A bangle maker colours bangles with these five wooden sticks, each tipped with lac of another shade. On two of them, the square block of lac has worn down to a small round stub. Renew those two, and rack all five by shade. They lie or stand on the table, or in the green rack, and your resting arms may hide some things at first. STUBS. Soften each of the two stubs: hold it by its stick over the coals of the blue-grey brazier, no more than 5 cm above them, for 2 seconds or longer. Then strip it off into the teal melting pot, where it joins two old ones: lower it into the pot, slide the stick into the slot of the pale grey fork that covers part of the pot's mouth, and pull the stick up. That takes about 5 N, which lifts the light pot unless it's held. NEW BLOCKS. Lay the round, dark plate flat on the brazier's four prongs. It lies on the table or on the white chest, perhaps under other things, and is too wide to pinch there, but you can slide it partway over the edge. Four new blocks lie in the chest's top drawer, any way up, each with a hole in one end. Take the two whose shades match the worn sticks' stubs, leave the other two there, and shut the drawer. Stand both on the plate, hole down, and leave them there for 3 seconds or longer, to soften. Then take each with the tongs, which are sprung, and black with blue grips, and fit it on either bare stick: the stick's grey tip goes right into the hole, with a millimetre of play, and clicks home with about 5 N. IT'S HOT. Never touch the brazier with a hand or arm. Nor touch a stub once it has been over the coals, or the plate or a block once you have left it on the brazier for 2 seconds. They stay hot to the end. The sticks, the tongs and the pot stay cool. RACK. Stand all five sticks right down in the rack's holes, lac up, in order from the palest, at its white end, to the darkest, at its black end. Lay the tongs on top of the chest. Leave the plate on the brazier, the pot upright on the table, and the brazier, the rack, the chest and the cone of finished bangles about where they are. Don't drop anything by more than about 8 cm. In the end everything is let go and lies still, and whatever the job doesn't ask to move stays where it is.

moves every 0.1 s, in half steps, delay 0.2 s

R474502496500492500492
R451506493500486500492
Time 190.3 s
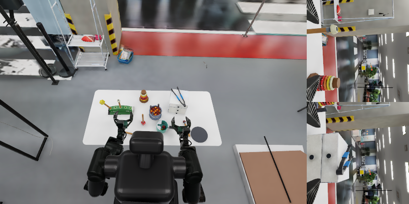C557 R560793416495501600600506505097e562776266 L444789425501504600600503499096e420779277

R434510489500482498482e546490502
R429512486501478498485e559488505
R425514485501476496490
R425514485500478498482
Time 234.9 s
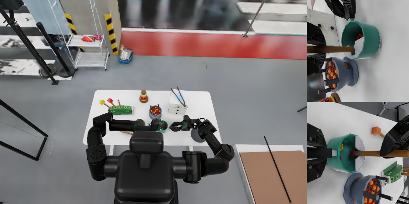C557 R542822397419558513516500599020e607749312 L519800403527571565408499539014e417740357

L500476502
L500476500
L500474500
R502504500 L502472501
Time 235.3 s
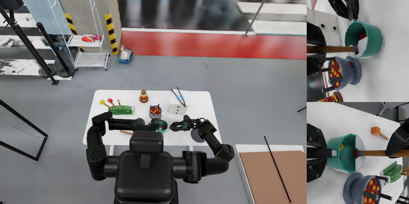C557 R542822397419557513516500599020e607749312 L518796403526571565408499539014e416739358

R501506498 L504472501
L502474501
L502476500
L502470500
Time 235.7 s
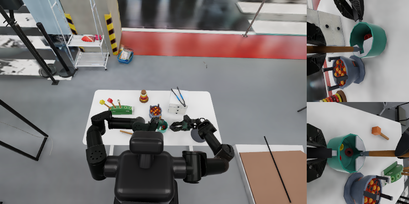C557 R542823397420558513516500599020e607749312 L518792404527571565408499539014e416737358

L502466500
L502464500
L500466500
L500480500
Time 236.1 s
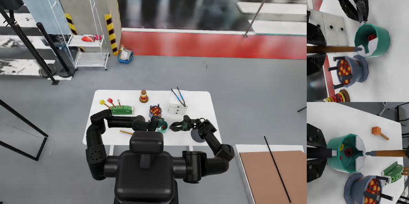C557 R542823397419558513516500599020e607749312 L518786403527571565408499539014e416735359

L500492502
hold
hold
L488502501497496495490
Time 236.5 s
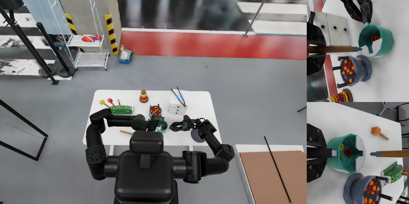C557 R542822397419558513516500599020e607749312 L519783403527571565408499539014e415733360

L478506503492492492490
L460514505485484487490
L448514508482478484490
L436518509480474484490
L434518507479472482490
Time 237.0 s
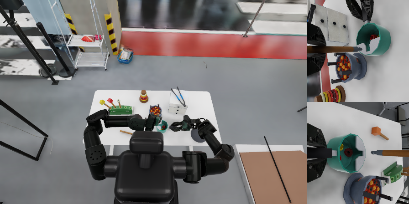C557 R542822397419558513516500599020e607749312 L513785405527574562405508531014e410735357

L434518507479472480490
L432520507479472480490
L430520508479472482490
L430520506479472482490
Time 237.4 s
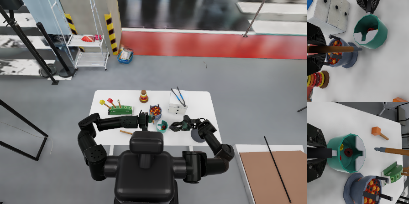C557 R542822397419558513516500599020e607749312 L499788406525580555403524510014e400738350

L430520506481472482490
L427520504481472482490
L427520503481472482490
L427518504481470482490
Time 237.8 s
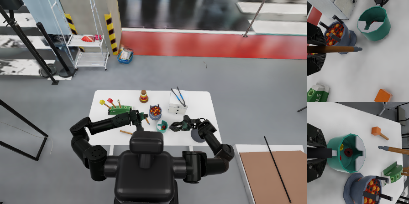C557 R542822397419558513516500599020e607749312 L485792408526584548408536486014e390739342

L455512502489482488490
L455512502491484490490
L443518501484476485490
L453512503490482490490
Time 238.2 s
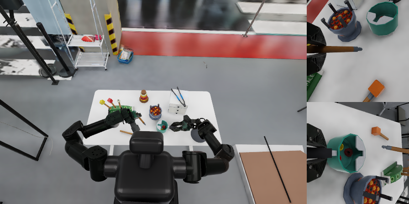C557 R542822397419558513516500599020e607749312 L474795408528586543416543467014e382738335

L451512503491482490490
L440518499486476483490
L451514503490482490490
L449514501490480492490
